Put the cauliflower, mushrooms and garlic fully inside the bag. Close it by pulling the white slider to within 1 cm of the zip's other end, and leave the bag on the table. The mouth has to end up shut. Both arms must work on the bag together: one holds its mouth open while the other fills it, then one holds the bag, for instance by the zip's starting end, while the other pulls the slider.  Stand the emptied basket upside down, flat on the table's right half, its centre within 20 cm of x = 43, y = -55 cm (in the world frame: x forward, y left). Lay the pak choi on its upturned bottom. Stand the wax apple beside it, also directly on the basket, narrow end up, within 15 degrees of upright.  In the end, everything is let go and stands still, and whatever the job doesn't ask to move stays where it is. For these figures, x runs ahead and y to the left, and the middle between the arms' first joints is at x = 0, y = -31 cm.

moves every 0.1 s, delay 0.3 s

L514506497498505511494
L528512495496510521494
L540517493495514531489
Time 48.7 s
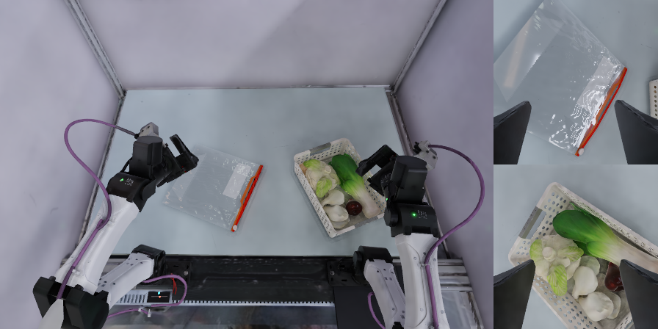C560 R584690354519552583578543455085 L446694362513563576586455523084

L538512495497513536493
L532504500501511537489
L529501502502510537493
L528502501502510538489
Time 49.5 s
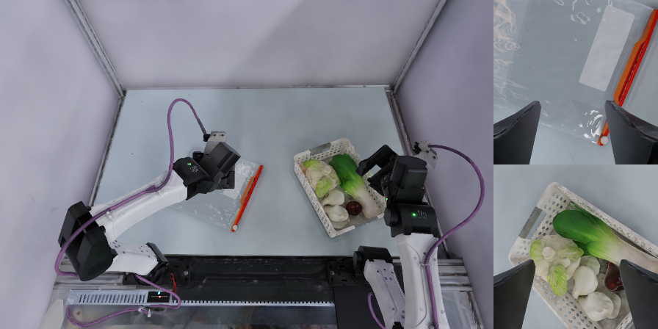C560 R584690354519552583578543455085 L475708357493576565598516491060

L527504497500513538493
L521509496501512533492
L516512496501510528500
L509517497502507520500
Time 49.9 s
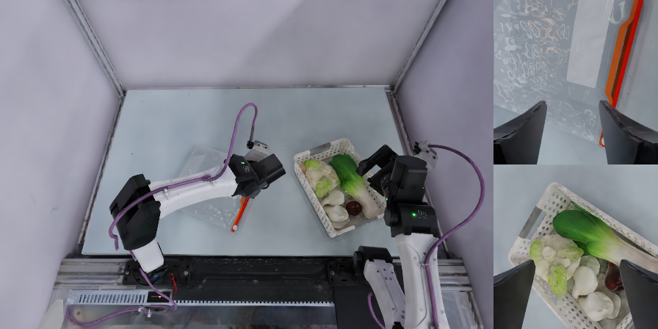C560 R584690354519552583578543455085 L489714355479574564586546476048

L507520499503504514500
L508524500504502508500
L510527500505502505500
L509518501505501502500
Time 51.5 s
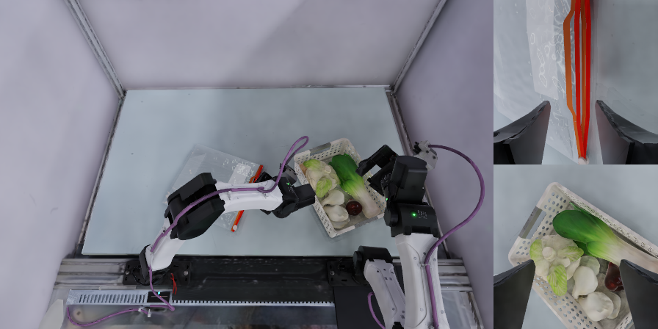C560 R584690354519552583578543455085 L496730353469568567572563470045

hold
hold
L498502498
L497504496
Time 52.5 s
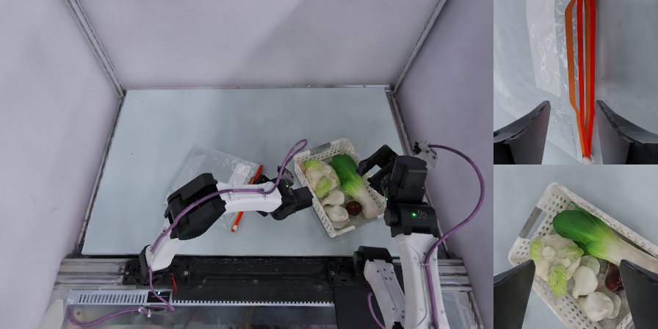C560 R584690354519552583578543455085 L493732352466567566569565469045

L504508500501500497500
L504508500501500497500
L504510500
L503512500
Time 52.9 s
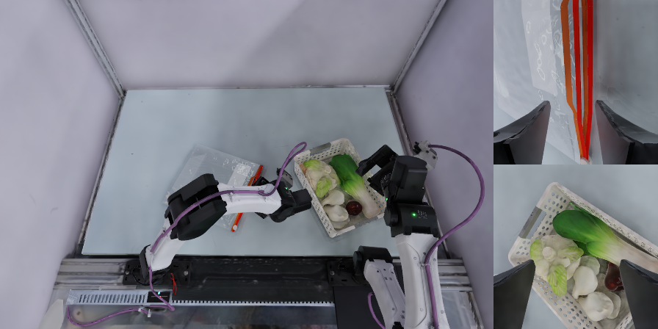C560 R584690354519552583578543455085 L493733351466567566570565469045

L503512500
L503512500
L504512500
L504512500
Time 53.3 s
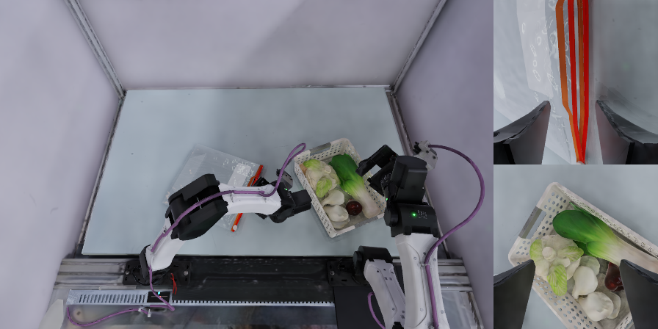C560 R584690354519552583578543455085 L493735351466567566570565470045

L504515500
L500500500500500500500
hold
hold
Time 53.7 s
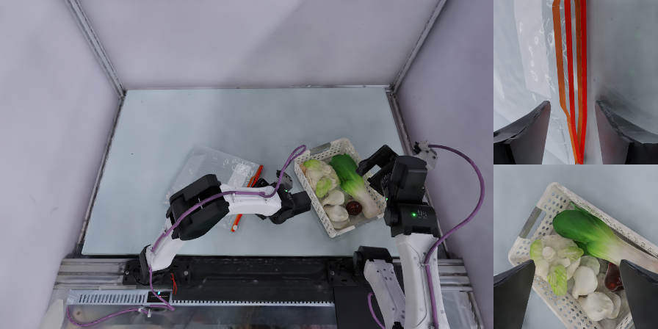C560 R584690354519552583578543455085 L493735351466566567569566470044

hold
L495498505501499501500
L488495510502499503500
L481493513503499505500
L475492515504499507500
L472490515504499508500
L472489514504500508500
L480489511503501505500
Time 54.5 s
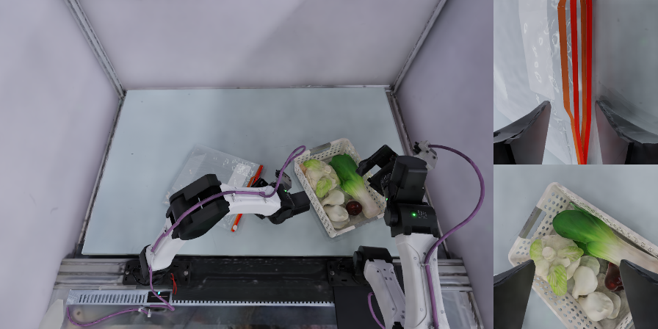C560 R584690354519552583578543455085 L489735353462563568566570472044

L483488510503501504500
L487487510504501502500
L488486510504501501500
L489485510504501501492
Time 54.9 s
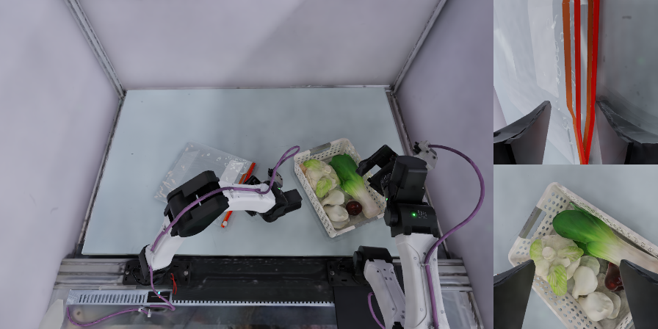C560 R584690354519552583578543455085 L482735355457558569560576473044

L491484510504501500492
L494484510504501499494
L497484508504501499487
L499483507504501498488
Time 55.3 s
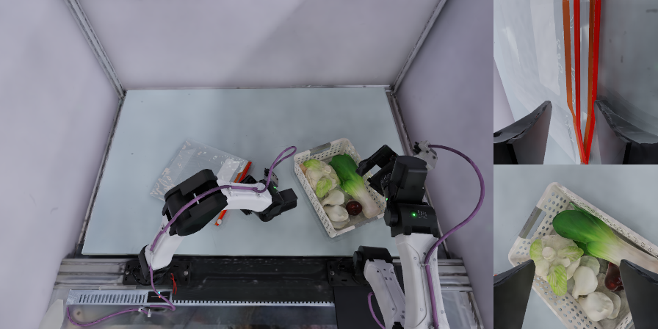C560 R584690354519552583578543455085 L478734357454556569556579474037

L500483506504501498479
L500482505503501497487
L500481505503500497478
L500481505503500497487
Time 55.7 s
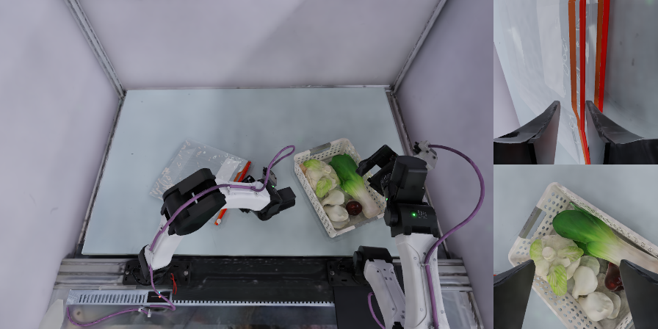C560 R584690354519552583578543455085 L477733357454555570555579474017

L500483505503500498493
L500484505502500498500
L500484505502500498500
L500484505502500498500
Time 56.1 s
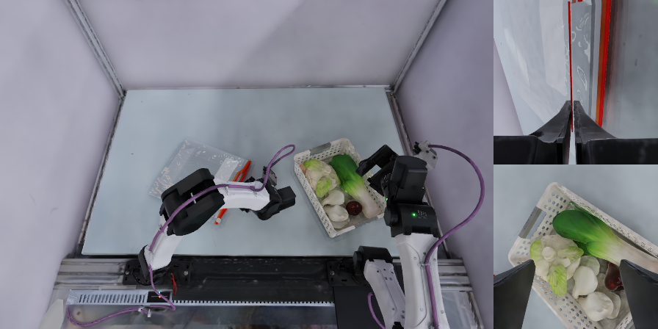C560 R584690354519552583578543455085 L477733357454555570555579474002

L501484505502500498499
L501485505503500497499
L502489504502501498499
L503494503
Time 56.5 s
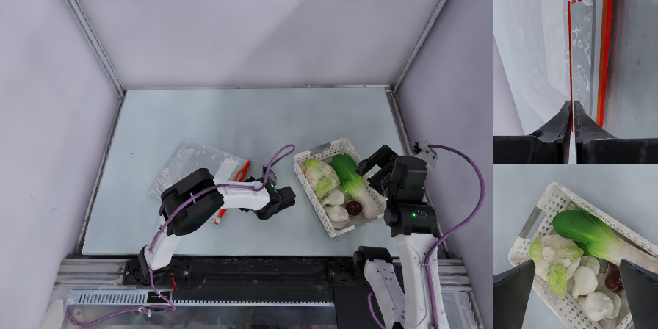C560 R584690354519552583578543455085 L477731357454555570556579475002

L502499502
L502501501
L502502501
L502502501
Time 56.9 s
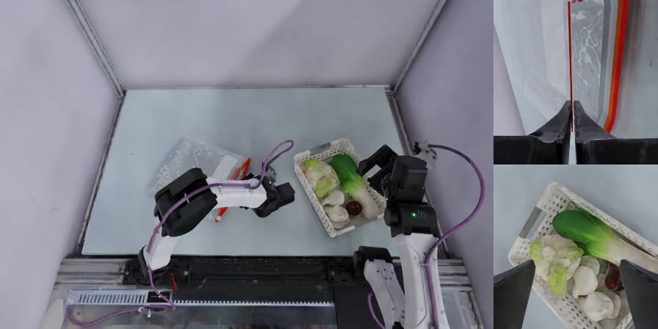C560 R584690354519552583578543455085 L477728358455554571556579475002

L502502501
L502502501
L502502501
L501502500
hold
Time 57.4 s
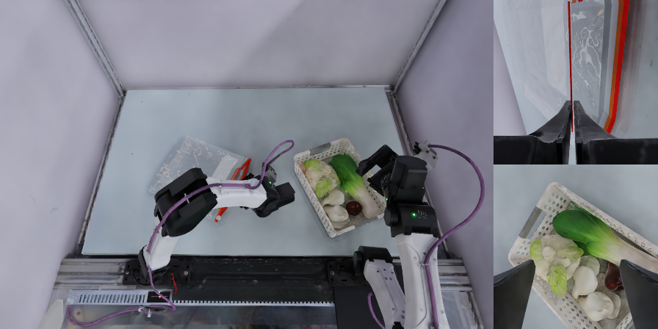C560 R584690354519552583578543455085 L477728358455554571556579475002

hold
hold
hold
R493503504498485495495 L501485498496504492499
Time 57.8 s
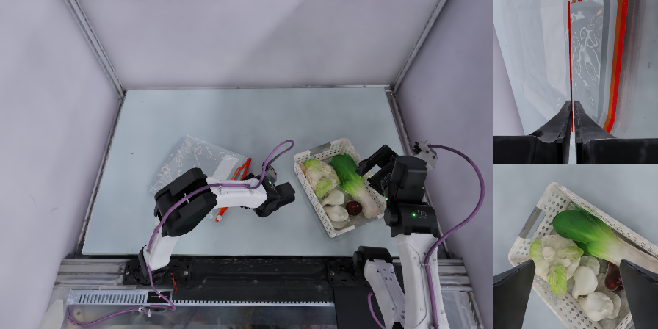C560 R584690354519552583578543455085 L477728359456554572557578476002

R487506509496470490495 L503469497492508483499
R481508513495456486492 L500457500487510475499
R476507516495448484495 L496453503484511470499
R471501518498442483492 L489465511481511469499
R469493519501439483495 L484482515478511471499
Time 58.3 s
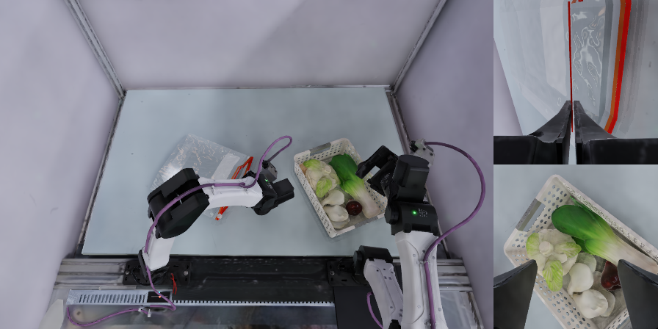C560 R583693354509557582586536465080 L478720359465560572565571472002

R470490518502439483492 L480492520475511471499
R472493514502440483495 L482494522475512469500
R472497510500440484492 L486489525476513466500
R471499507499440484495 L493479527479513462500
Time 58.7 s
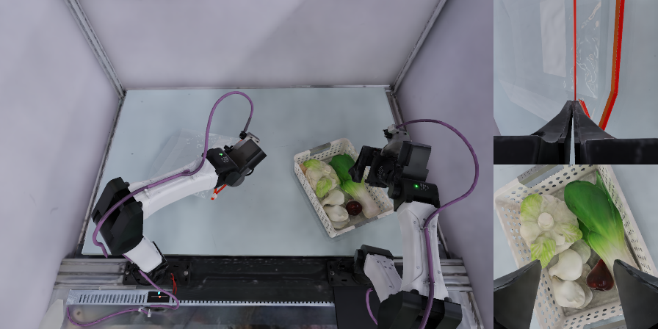C560 R576698361473567569596521517070 L466706369489578561584540464000

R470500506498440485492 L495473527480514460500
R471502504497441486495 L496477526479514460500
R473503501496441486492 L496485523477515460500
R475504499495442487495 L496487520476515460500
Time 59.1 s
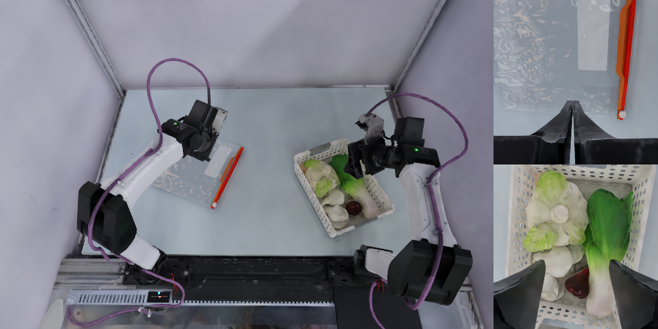C560 R570700367453576545576508565062 L454697382515585550592506462000

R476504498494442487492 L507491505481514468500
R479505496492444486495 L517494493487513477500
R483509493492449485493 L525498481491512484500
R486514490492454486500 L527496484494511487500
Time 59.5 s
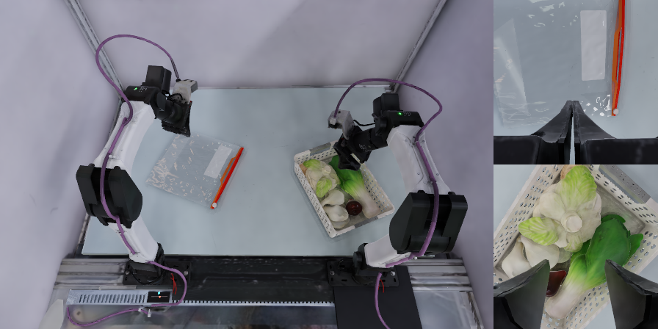C560 R562702372448584514531504595053 L444693394539584536589475462000

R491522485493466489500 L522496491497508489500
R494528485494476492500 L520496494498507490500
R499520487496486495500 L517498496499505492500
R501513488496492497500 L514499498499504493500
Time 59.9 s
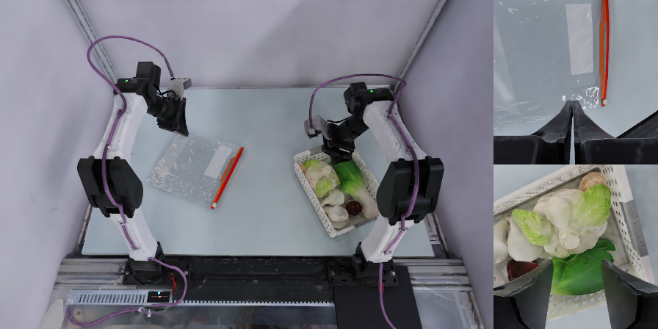C560 R556707373457590492493506600048 L447693390546584530585468459000

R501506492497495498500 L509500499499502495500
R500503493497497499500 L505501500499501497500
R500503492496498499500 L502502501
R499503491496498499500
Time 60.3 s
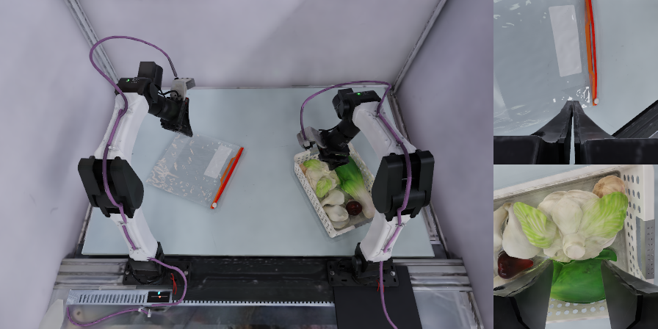C560 R556711372462592488483507598048 L451692389552581527581462456000

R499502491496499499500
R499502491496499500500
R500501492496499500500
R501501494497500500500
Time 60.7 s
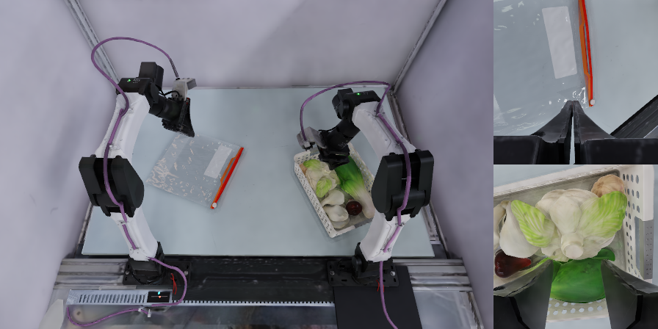C560 R556712372462592487482507598048 L451692389554580526581461456000

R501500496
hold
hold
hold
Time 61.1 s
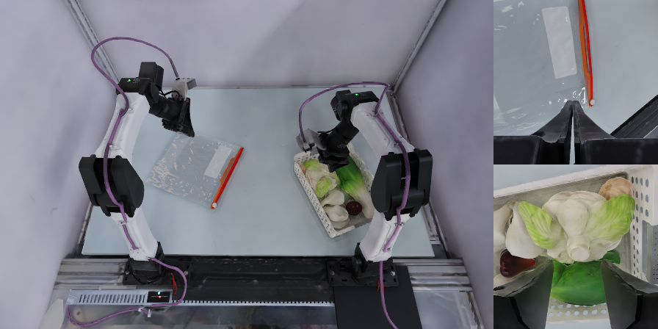C560 R556712370463591484481510598048 L451692389554580526581461456000

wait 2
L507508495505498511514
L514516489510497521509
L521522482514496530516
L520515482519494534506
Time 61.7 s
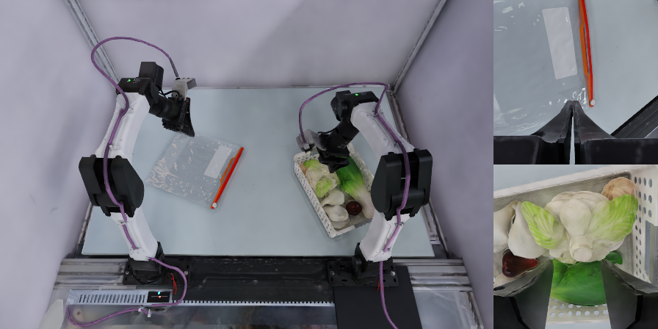C560 R556712370463591483481510598048 L453695389550582527582464455006

L513509491525491535514
L507510497526488536509
L504514498526487536515
L504514497526486537510
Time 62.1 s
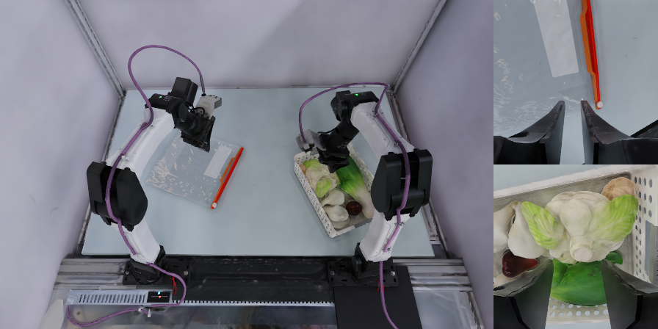C560 R556712370463591483481510598048 L464702380529590533585492448018

L503514497526486535515
L502515497525486534509
L499524499521487530509
L496528498518488526500
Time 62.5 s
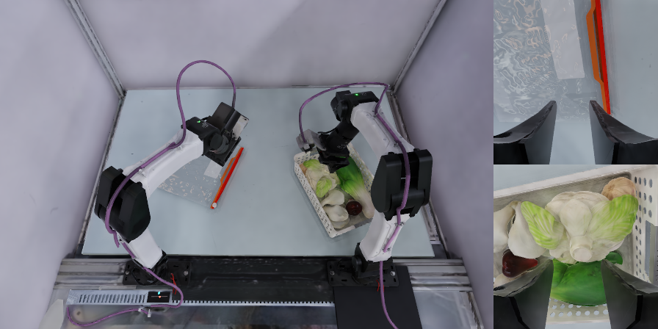C560 R556712370463591483481510598048 L472708375499586552582531451035

L494530499514489518500
L494530501512491511500
L496533501510492506500
L498535501508494504500
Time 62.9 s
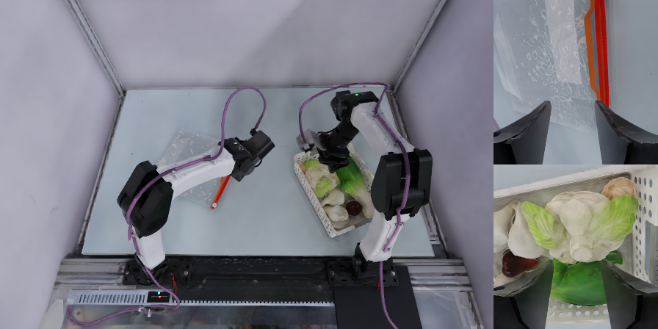C560 R556712370463591483481510598048 L477719372475574562572557461044

L497524501507495503500
L496512502506496503500
L493501503506496503500
L491496504506496503500
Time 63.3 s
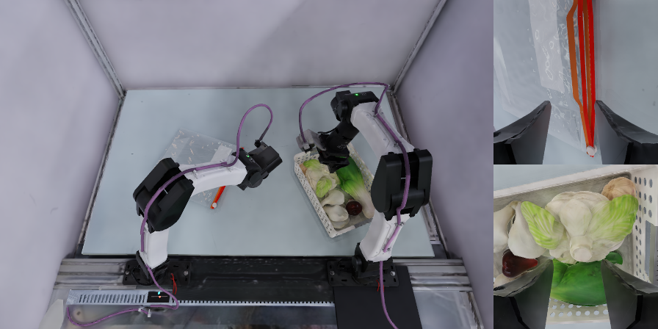C560 R556712370463591483481510598048 L479730371472572563572560465044

L490497503505497504500
L490497502504497504500
L490498501503498504500
L492499500502498503500
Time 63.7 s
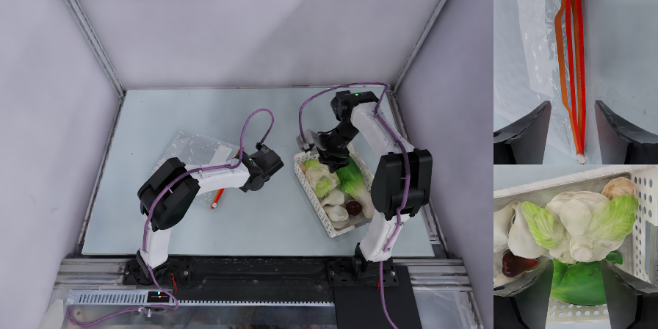C560 R556712370463591483481510598048 L479730372472571565573560467044

L494500499
L497499500
L498500500
hold
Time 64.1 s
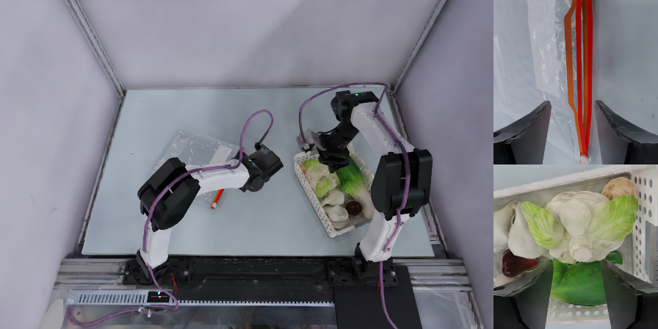C560 R556712370463591483481510598048 L477729372468568566572563470044

hold
L500506500
L500512502
L501517503
L503522505
L496514508501501503500
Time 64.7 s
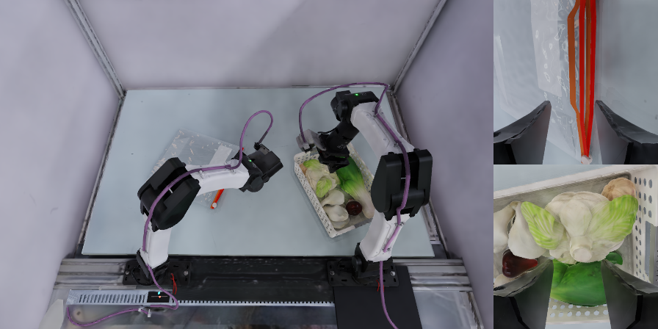C560 R556712370463591483481510598048 L477730372468568566571563470044

L487505510502501505500
L480497513503501507500
L476493516504501508500
L475490516505501509500
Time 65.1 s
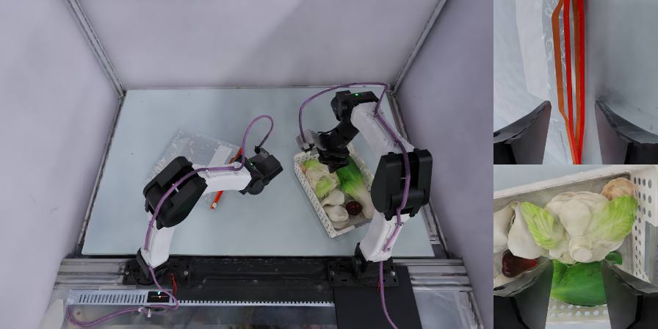C560 R556712370463591483481510598048 L475735373465567566569566470044

L475489515505502509500
L482489511503502506500
L484488511503502505500
L487487511503502503500
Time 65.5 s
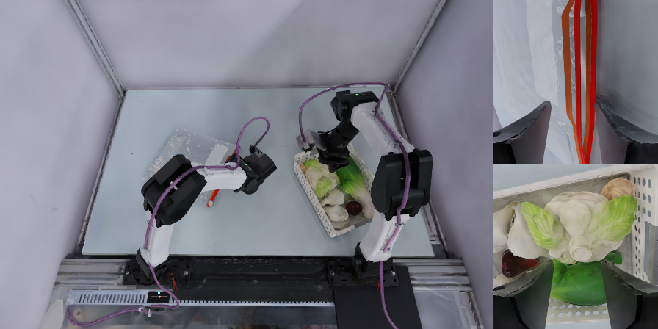C560 R556712370463591484481510598048 L467735376459560568562573473044

L488486511503502503500
L489485510503501502493
L492484510504501502493
L494483509504501501495
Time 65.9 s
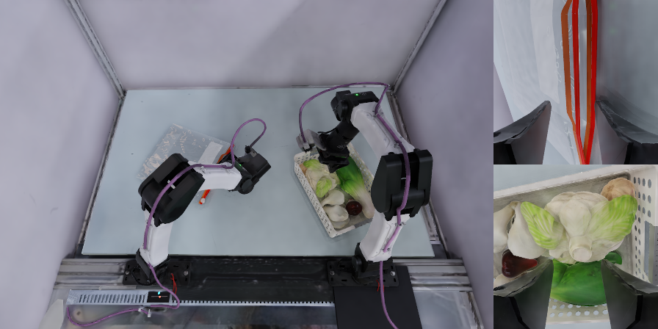C560 R556712370463591484481510598048 L463735377456558569558577473044

L497482508504501500487
L499481508504501499487
L500481507504501498478
L501481507504501498486
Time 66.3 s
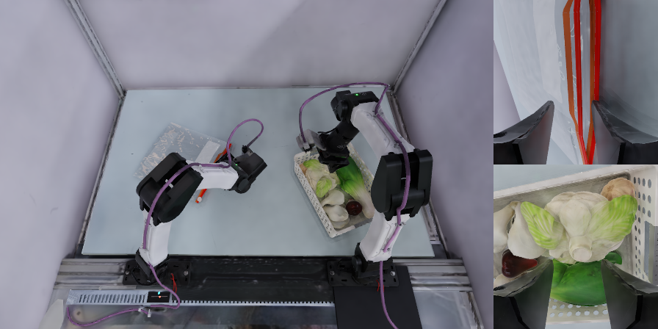C560 R556712370463591484481510598048 L460734378454556569555579472034

L501481506504501498478
L501481506504501498487
L501483506503501498494
L501485505503500498500
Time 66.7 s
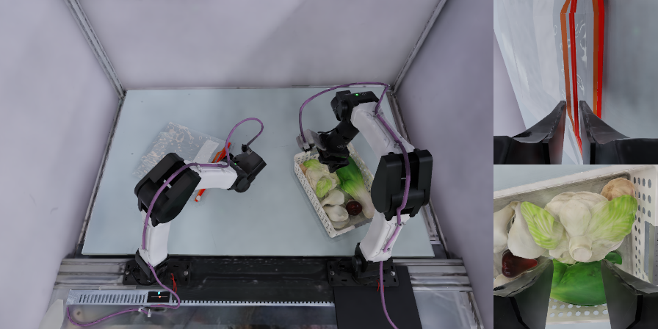C560 R556712370463591484481510598048 L460733379455555570555579473004

L501486505503500498500
L501486505503500498500
L501486505503501498499
L501487505
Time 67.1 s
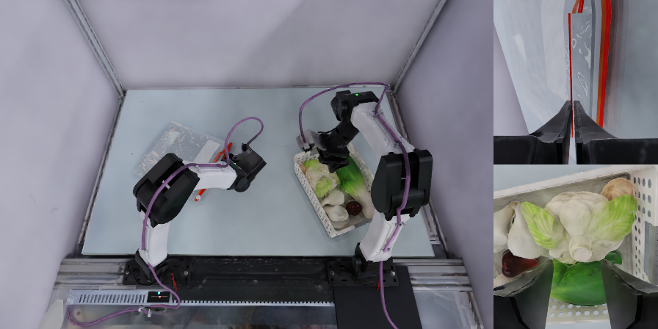C560 R556712370463591484481510598048 L460732379455555570555579473002

L501490504
L501496503
hold
L501502501
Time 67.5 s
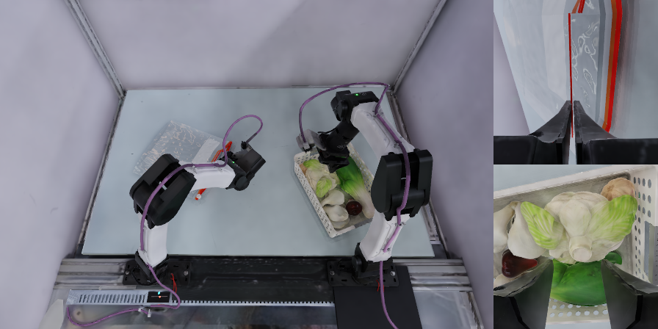C560 R556712370463591484481510598048 L460728380456554572556579475002

L501502500
L500502500
L500502499
L500503499
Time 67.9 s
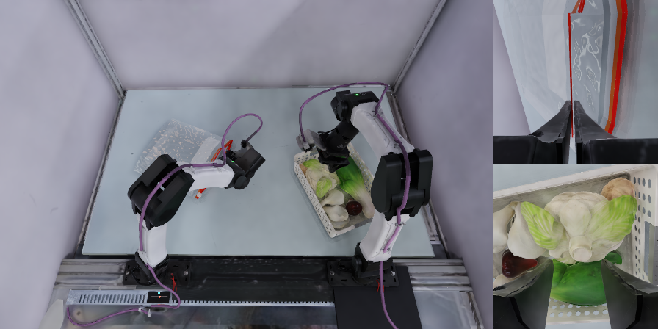C560 R556712370463591484481510598048 L460728380456554572556579475002

L500502499
L499502499
L499502499
L499502499
L499502499
L499502499
L500502499
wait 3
L501488500496501494499
L502476500493503487499
L502464500490505480499
L505453502489507475499
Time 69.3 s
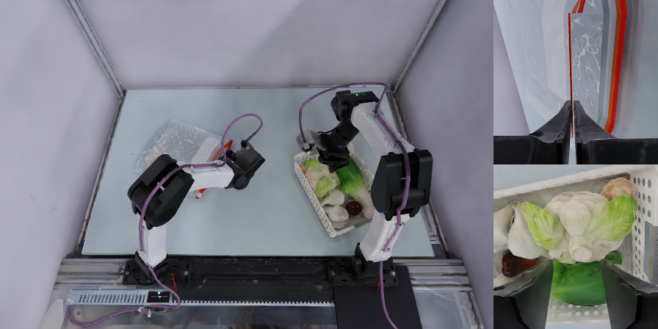C560 R556712370463591484481510598048 L460728380456554572556579475002

L506452506489508473499
L507457507487509472499
L503466508485509473499
L501470507484509473499
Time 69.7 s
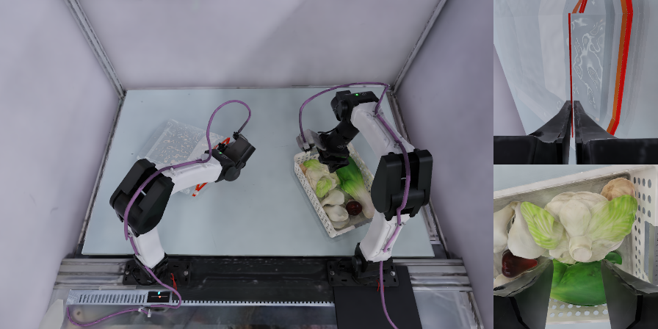C560 R556712370463591484481510598048 L458718381468566568569565469002

L500470508484510472499
L501468508485510471499
L501465508486510470499
L503464507486511470499
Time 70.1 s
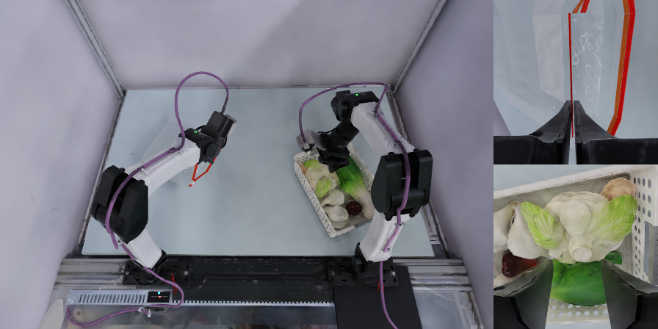C560 R556712370463591484481510598048 L452710386488581558583540461002

L509475502489510477499
L515488497492510484499
L518501492493509490499
L519502493495509493499
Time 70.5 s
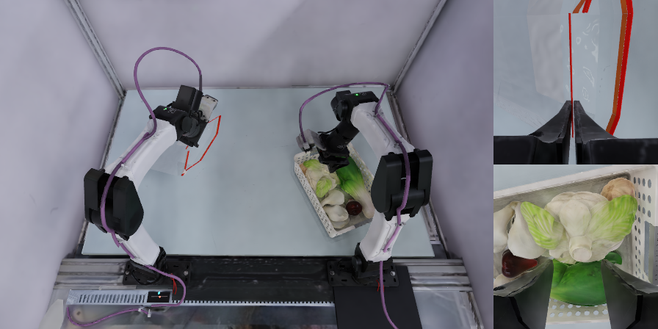C560 R556712370463591484481510598048 L447699391506585552589519459001

L516500497497507494499
L514500498497506495499
L512499500498505496499
L509496501500503497499
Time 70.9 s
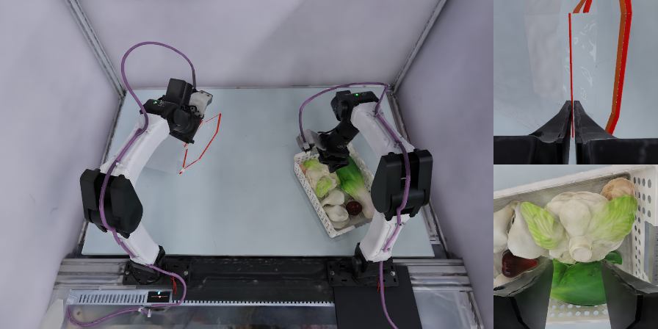C560 R556712370463591484481510598048 L449700389513587547588511454002

L507494502501502498499
L503494502
L501496502
L499499501
